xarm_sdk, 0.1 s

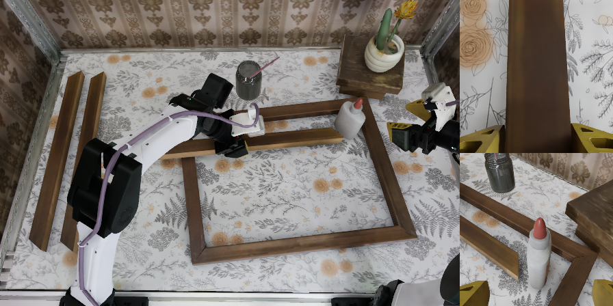R 390 -355 194, 67 59 -44, 66 -75 0, 62. L 407 -13 45, 8 -55 -83, -99 -13 0, 36. Camera -5 -5 855, 43 3 -90, 1 -100 -3
right.set_servo_cartesian([390.2, -355.0, 194.1, 179.5, -63.8, 42.0])
right.set_gripper_position(563)
left.set_servo_cartesian([407.2, -12.9, 45.4, -179.7, -33.9, -82.6])
left.set_gripper_position(329)

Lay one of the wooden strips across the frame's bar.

right.set_servo_cartesian([390.2, -355.0, 194.2, 179.6, -63.8, 41.9])
right.set_gripper_position(569)
left.set_servo_cartesian([404.3, -14.1, 44.1, -179.8, -33.8, -83.1])
left.set_gripper_position(496)
